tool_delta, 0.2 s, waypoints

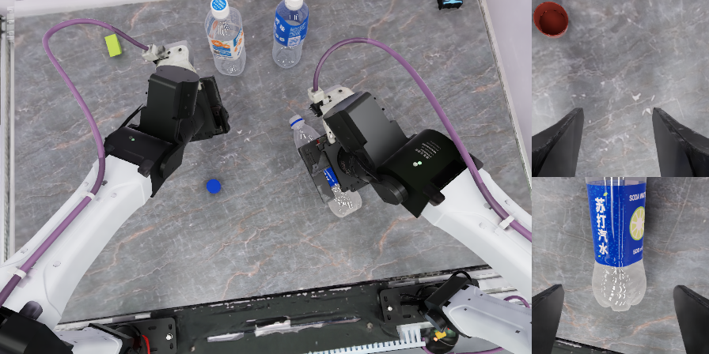R 134 604 120, -17 93 32, 88 0 47, 84. L -111 628 234, 13 75 65, 96 -25 9, 52. Camera 726, 0 98 18, 100 0 0

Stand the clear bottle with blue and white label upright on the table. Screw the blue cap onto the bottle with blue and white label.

R500500500500500500501 L441486447519463485499
